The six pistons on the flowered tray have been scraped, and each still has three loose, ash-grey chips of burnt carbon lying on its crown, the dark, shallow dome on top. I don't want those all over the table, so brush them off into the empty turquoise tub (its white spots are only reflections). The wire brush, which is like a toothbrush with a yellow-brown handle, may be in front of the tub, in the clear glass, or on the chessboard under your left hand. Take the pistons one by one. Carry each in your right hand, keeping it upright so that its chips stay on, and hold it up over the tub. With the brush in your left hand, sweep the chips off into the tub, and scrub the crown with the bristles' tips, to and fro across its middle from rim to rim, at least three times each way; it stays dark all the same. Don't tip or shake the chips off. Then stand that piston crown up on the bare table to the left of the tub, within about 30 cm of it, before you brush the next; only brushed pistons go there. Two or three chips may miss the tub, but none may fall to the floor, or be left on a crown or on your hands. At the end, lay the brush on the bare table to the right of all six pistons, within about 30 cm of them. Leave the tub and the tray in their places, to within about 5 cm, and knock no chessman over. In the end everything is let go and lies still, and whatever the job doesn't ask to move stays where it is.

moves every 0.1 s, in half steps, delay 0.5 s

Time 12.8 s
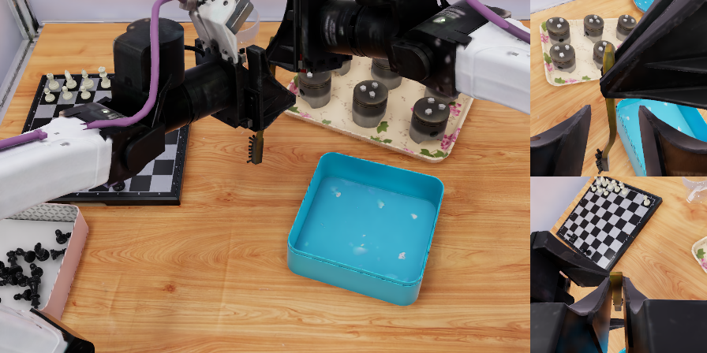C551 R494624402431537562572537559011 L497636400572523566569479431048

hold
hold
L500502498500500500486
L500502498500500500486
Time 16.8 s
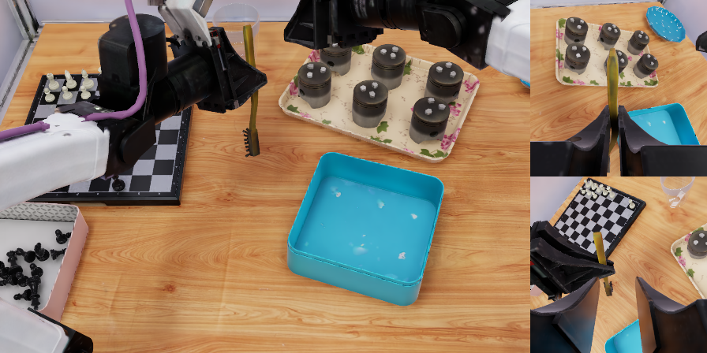C551 R503619407435541564576531557039 L490637409564519574574459447007

R539620594494480458518 L408482559480464423494
R542634569490482461509 L405482555485464421494
R531636526490484471506 L399480550489466419494
R514620507493488484500 L397478546491466419494
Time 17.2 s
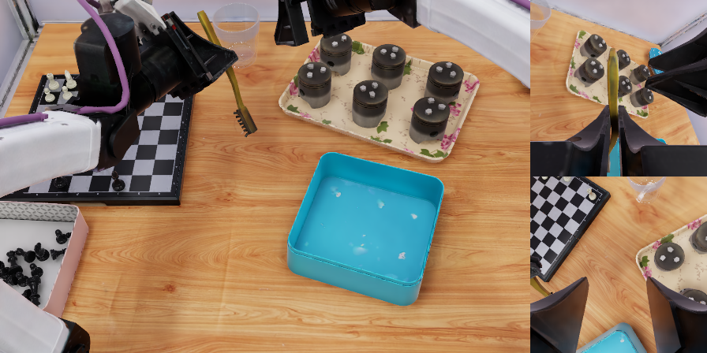C551 R502638430444557561579516559062 L478637420552513585566431470007

R502576498498490492500 L428478532495478440494
R498540506502492498500 L461478518500486460494
R491498516510494503500 L490480507501496478494
R489488517510494505500 L496488504501498486494
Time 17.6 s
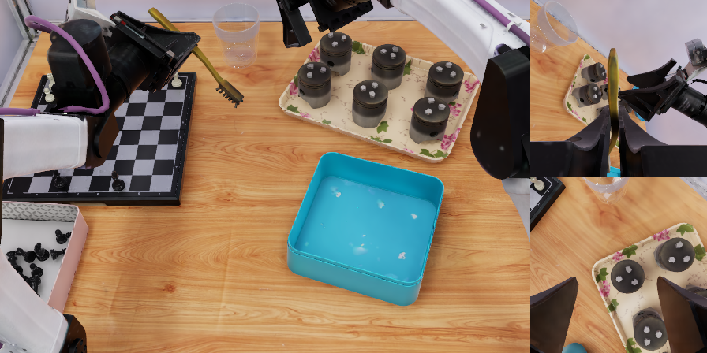C551 R507654447452567557578502563082 L464637429537507593543411489007

R487492511508494502500 L498496504498498492494
R489494509506496502500 L498496504500498494494
R490494507506496502500 L500500504
R494496506 L498500504
